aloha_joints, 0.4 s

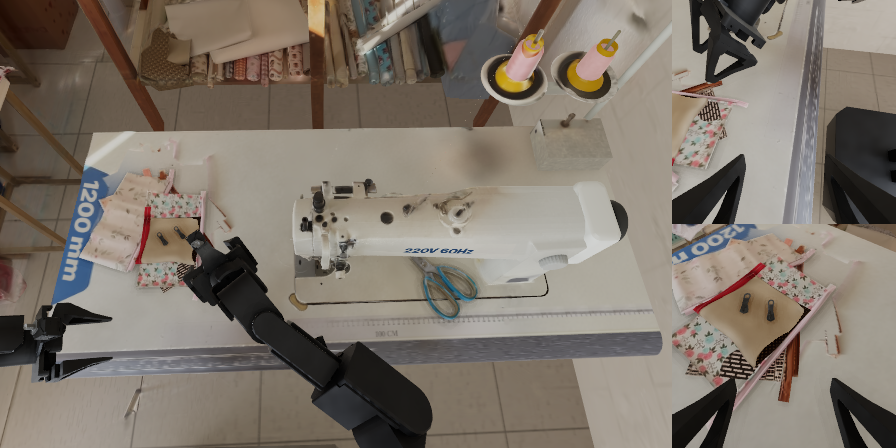R joints -56 18 56 -87 -51 -13 56, 686 12 59, 60 51 -62, 65 -76 1, 73. L joints 51 -50 -42 100 85 -41 -63, 528 156 118, 15 -77 -62, -98 -19 0, 61. Torso joints 160. Base. Camera 424 -201 827, 40 -3 -92, -2 -100 3
[0.883, -0.881, -0.727, 1.738, 1.476, -0.719, -1.099, 0.61, -0.978, 0.314, 0.980, -1.527, -0.884, -0.221, 0.980, 0.73, 0.160, 0.000, 0.000, 0.000]

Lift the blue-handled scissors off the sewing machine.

[0.883, -0.881, -0.727, 1.738, 1.476, -0.719, -1.099, 0.62, -0.887, 0.441, 0.909, -1.708, -0.886, -0.221, 1.026, 0.74, 0.160, 0.000, 0.000, 0.000]
